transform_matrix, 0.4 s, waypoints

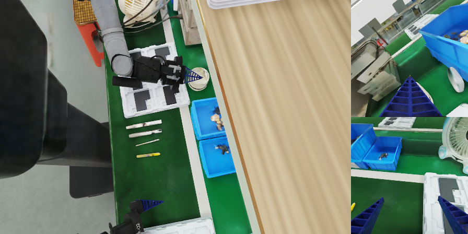R 243 -332 139, 82 11 -56, 14 -99 0, 103. L 445 118 108, 95 -22 -21, -30 -81 -50, 2. Camera 295 -197 707, 5 28 -96, 98 -18 0
right matrix: 0.555 0.138 0.820 0.243 0.079 -0.990 0.113 -0.332 0.828 0.002 -0.561 0.139; gripper: 0.103
left matrix: 0.063 -0.297 0.953 0.445 -0.541 -0.812 -0.217 0.118 0.838 -0.502 -0.212 0.108; gripper: 0.002

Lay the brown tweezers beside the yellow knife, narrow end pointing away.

right matrix: 0.555 0.138 0.820 0.243 0.079 -0.990 0.114 -0.331 0.828 0.002 -0.560 0.139
left matrix: 0.364 -0.553 0.749 0.366 -0.533 -0.783 -0.320 0.048 0.764 -0.283 -0.580 0.118; gripper: 0.000
